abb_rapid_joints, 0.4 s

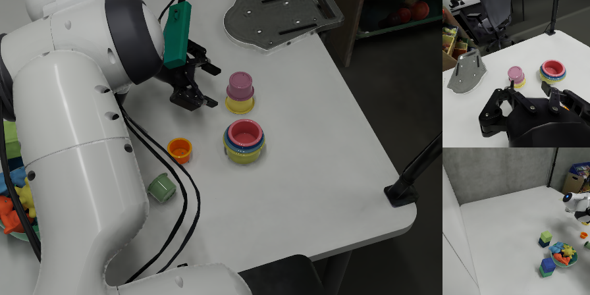R joints 1 62 -16 -85 -46 127 -35, 613 -289 90, -19 -73 -65, -91 38 -16, 75. Camera -251 -8 1152, 55 -19 -81, -32 -95 0
MoveAbsJ [1.2,61.9,-16.0,-84.5,-46.3,127.2,-34.7], vmax, fine, tool0;
g_MoveTo 75.3;

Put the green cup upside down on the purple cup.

MoveAbsJ [-6.0,42.3,-11.3,-113.4,-41.6,149.1,-28.2], vmax, fine, tool0;
g_MoveTo 75.7;
